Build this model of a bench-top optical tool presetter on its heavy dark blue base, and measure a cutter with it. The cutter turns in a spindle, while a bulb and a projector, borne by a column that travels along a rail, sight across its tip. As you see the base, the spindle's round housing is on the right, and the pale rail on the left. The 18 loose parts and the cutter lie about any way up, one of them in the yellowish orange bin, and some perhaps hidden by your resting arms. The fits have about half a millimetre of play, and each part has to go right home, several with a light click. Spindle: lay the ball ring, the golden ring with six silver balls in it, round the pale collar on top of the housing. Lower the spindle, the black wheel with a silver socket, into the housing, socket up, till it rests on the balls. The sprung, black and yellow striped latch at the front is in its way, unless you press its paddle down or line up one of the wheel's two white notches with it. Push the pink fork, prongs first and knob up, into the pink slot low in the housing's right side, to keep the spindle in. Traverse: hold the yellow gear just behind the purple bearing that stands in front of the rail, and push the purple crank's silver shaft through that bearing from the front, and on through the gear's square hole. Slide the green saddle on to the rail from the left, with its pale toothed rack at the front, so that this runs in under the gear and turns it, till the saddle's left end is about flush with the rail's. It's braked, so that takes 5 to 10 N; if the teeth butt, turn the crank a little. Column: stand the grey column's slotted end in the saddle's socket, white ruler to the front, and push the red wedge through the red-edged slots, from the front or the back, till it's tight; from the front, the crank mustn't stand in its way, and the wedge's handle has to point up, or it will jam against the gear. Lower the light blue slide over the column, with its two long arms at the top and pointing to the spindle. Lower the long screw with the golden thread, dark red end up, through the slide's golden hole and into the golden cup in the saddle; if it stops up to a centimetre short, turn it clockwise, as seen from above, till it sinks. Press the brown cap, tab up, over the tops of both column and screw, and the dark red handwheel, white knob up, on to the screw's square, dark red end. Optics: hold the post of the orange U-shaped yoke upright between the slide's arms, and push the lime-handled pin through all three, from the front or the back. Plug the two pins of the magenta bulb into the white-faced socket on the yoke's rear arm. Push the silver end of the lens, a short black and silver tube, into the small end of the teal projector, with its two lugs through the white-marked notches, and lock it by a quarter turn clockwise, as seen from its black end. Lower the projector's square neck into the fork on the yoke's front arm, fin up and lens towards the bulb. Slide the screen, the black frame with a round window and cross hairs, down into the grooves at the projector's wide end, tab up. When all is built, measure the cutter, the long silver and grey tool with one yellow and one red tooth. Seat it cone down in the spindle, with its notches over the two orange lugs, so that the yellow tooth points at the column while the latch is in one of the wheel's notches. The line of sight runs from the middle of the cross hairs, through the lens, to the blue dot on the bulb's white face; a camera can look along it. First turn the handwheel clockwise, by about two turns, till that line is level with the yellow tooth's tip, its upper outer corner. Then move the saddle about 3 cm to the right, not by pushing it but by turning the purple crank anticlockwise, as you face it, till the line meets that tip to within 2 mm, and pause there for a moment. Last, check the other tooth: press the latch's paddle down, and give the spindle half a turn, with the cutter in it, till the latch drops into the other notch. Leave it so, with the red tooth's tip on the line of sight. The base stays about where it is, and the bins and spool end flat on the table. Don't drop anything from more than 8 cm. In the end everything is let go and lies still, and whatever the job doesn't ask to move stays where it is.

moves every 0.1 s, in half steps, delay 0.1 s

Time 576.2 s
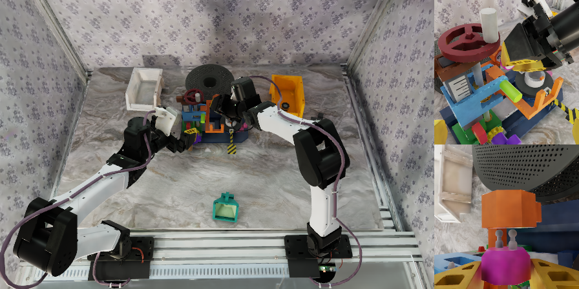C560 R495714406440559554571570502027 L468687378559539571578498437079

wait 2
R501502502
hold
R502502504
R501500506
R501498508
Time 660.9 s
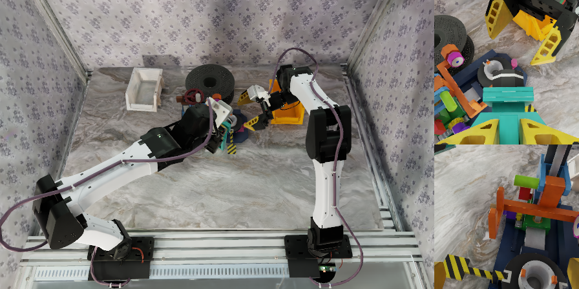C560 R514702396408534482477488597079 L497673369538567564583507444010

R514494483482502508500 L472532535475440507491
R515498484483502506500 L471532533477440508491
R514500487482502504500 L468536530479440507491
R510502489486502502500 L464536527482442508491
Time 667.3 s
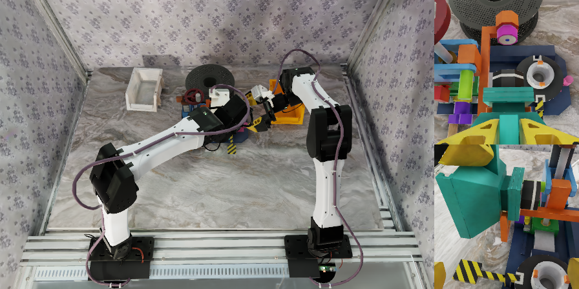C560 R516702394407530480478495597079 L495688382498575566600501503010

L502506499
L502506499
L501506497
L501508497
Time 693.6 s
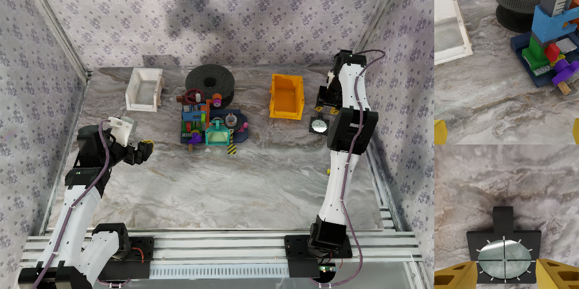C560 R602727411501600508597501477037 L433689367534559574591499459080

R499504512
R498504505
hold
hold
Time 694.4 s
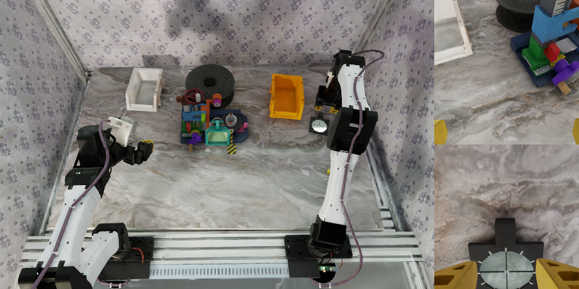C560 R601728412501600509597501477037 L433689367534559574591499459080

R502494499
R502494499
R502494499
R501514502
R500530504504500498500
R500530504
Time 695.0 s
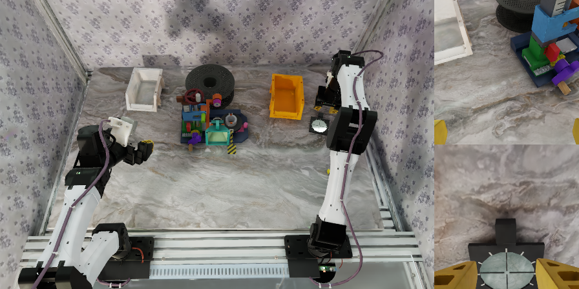C560 R601731411501600508597500477037 L433689367534559574591499459080

R501520513508500499500
R504498524514500498500
R504498523514500498500
R501494517510500498500
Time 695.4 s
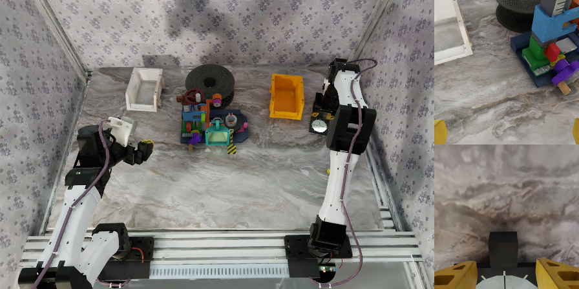C560 R601738411502600507597500477037 L433689367534559574591499459080

R502492514508500499500
R501496511506500499500
R500502509506500499500
R501502506
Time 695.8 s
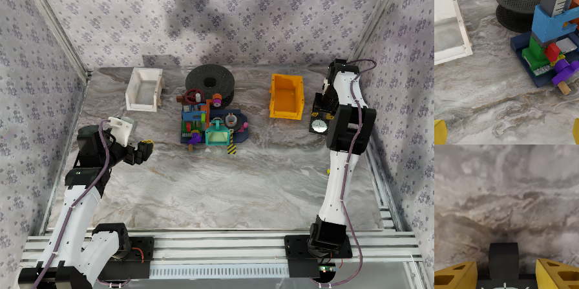C560 R602739412502600509597500477037 L433689367534559574591499459080

R501502506
R500500509
R500500509
R500500509
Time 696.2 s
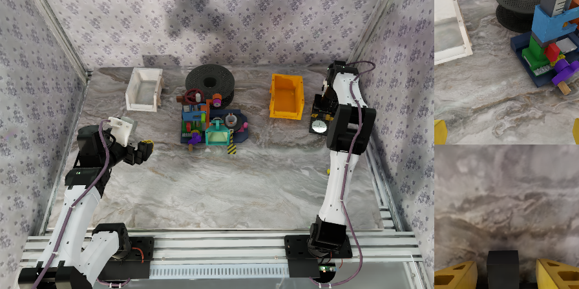C560 R602740412502600509597500477037 L433689367534559574591499459080

R500500509
R500500509
R500500509
R500500509
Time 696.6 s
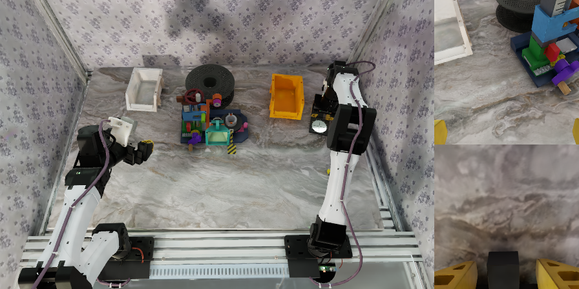C560 R602740413502599510597500477037 L433689367534559574591499459080

R500500504
hold
hold
hold
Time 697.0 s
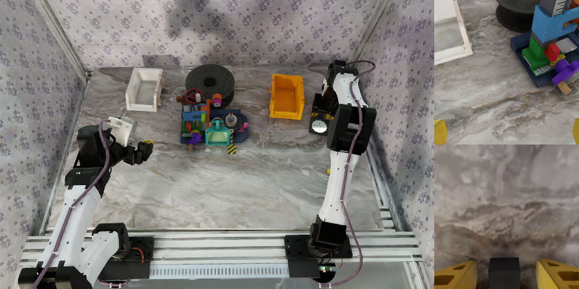C560 R602740414503599511597500477037 L433689367534559574591499459080

R499500498498500501486
R499500498498500501486
R499500498498500501492
hold
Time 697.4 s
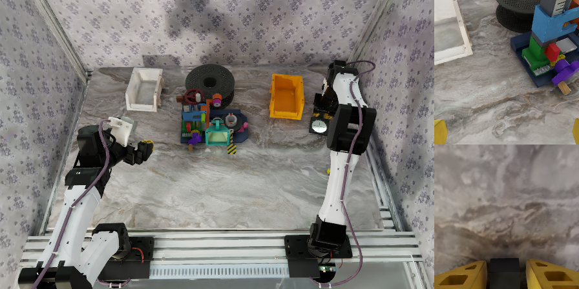C560 R602740414503599512597500477024 L433689367534559574591499459080

hold
hold
R499500498498500501484
R500500500500500500484
R498500501500500500490
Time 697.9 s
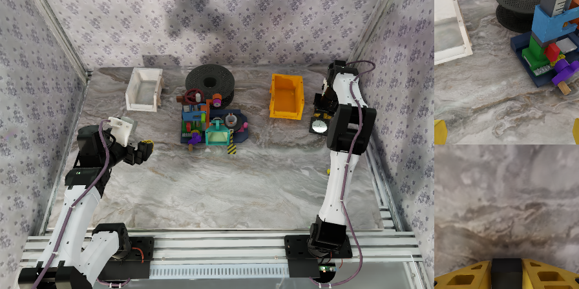C560 R602740414503599512597500477017 L433689367534559574591499459080

R498500501500500500491
R500500500500500500491
hold
hold
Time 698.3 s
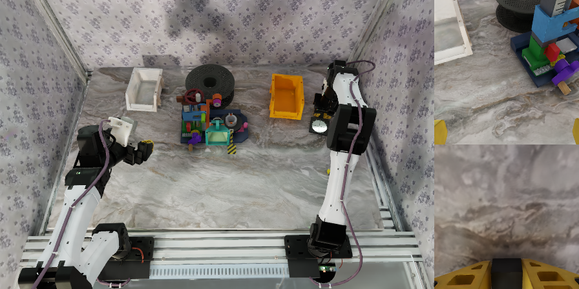C560 R602740414503599512597500477017 L433689367534559573591499459080

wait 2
R499492498 L519494502498514501500
R499484498 L538488502498528501500
R499476498 L554478504499540503500
R498470496 L566462505503548501500
R499464492 L573454502505554502500
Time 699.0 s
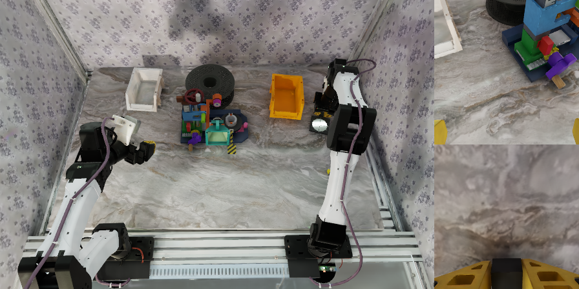C560 R602737415503599514597500477017 L437690368542563565585498447080

R497460488 L579454499505558502500
R491446467 L575460496504556500500
R485438448496500502490 L571466492504554498500
R483438439 L559470489504544498500
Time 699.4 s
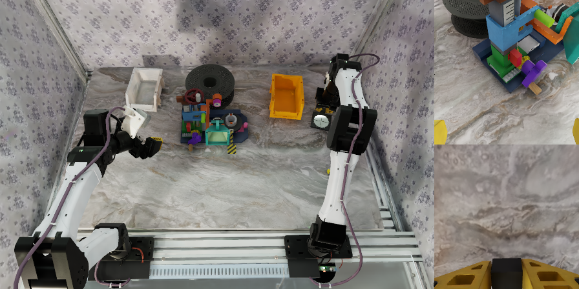C560 R601734412502599511597500477017 L446686371555564554572498430080

R471420445509498500490 L563468489502546499500
R462414456520498500490 L568464491502550499500
R449420455527496496490 L573464491502556499500
R442420469538496496490 L574466488501556497500
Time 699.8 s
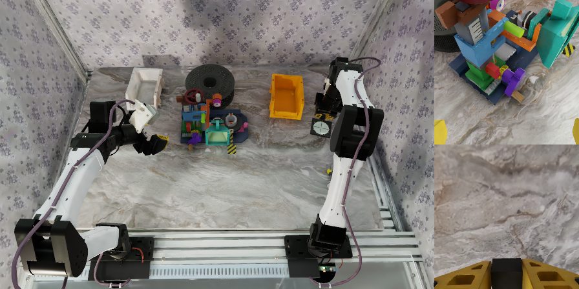C560 R596726402502599511598500478017 L453683372562565544559499419080

R441422476544496495490 L567470483499552498500
R443422482548498495490 L563472480498548496500
R446422483548498495490 L556474479498544496500
R465438496540500497490 L543478478498534496500
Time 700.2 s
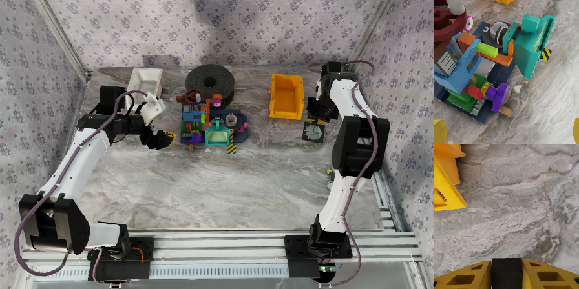C560 R585718394503597525598502482017 L461681374569566530541499409080

R465440496540500497490 L541480479498532495500
R463440491542502496490 L543478478498532495500
R451436474544500495490 L547476483496536495500
R465436490540500495490 L540480482498530495500
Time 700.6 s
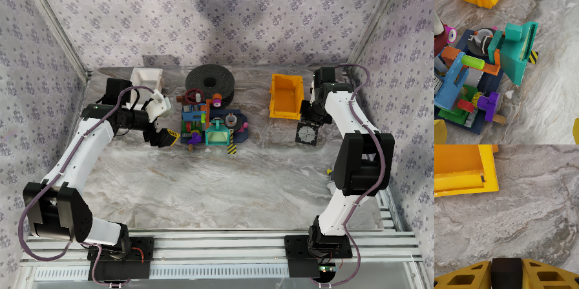C560 R577713390503593537599503485017 L465679374571567522530499405080

R467432495542502496490 L528484479498522495500
R465436492544504495490 L521488475497516493500
R454440477544502495490 L519486478497514493500
R447426476548500495490 L520484482497512493500
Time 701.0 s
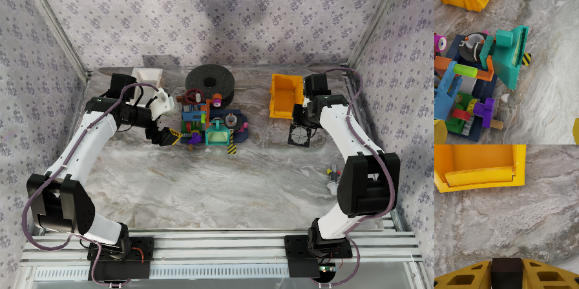C560 R569707386503587550599504488017 L466679373572567518526499403080

R449418484553502496490 L519484483497510493500
R457424489551504496490 L517486488498508495500
R455428488552506498490 L509492491498506496500
R455430488554506497490 L505496496
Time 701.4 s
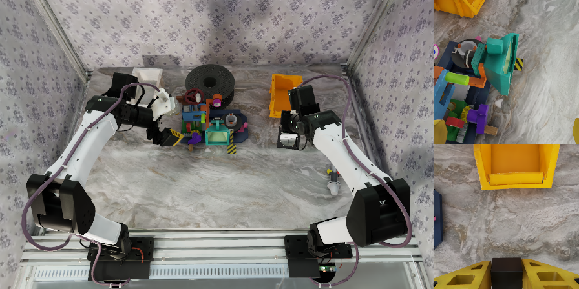C560 R558699381502576565600503494017 L468677372574565515521498402080

R458432490552506498490
R457426493553508500490
R455422494556508503490
R462426493552508503490
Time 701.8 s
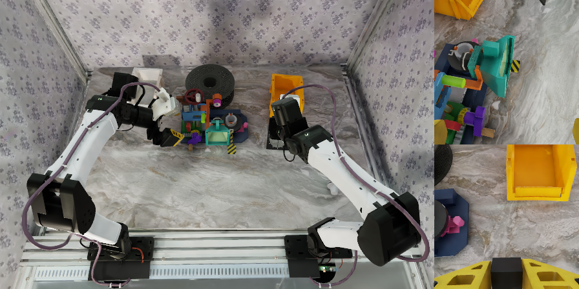C560 R547693378501563577600501499017 L469677371575565514521497402080

R460426494554510504490
R456422496557510505490
R461428496553510506490
R458424495554510508490
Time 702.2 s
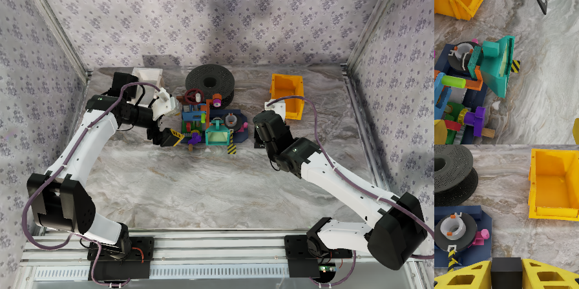C560 R536688376498548588600498503017 L469677371575565514521497402080

R457420498554510508490
R469430499547510507490
R472442502543510507490
R477452502539510504490
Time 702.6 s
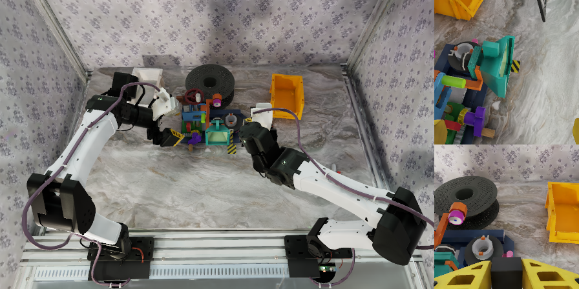C560 R527680375497531595600500504017 L469677371575565514521497402080

R471456498537508503490
R468454497537506503490
R473454499535508504490
R475456498533508505490
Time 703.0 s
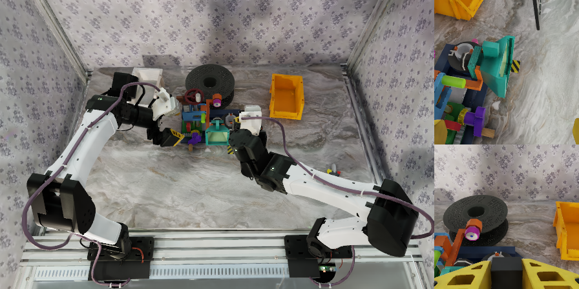C560 R519677375495518598600498505017 L469677371575565514521497402080

R477458497530506504490
R478460495530506504490
R480462494528506505490
R480464494527506505490
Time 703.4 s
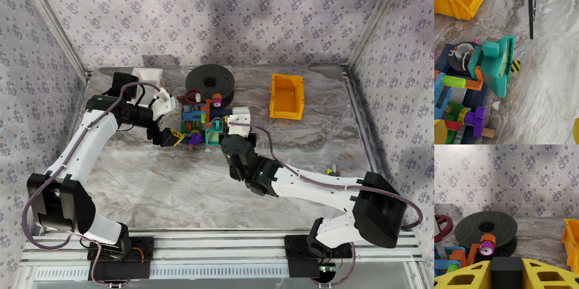C560 R511673375494506600600496506017 L469677371575565514521497402080

R484466494525506506490
R487466495525504506490
R488470499522504505490
R489474501520504506490
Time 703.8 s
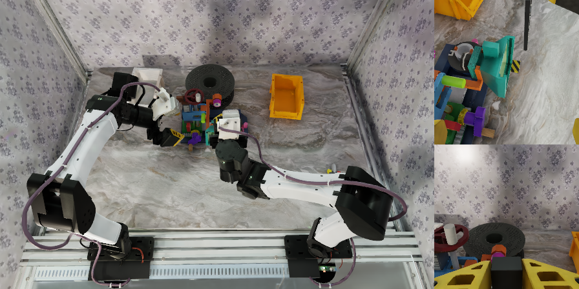C560 R506672375494499600600495506017 L469677371575565514521497402080

R490480507516504506490
R491482509515504509490
R492484512513504509490
R493482514512504512490
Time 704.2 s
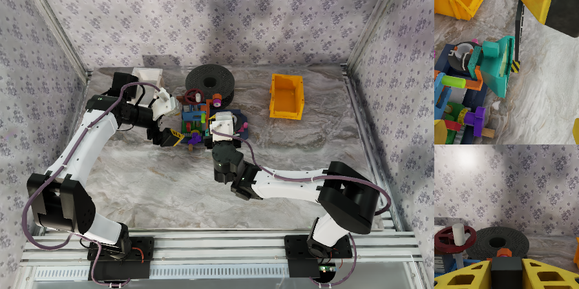C560 R502675377494496600600492506017 L469677371575565514521497402080

R500480513512504512490
R503480512510504513490
R507482510510504513490
R508486507509504511490
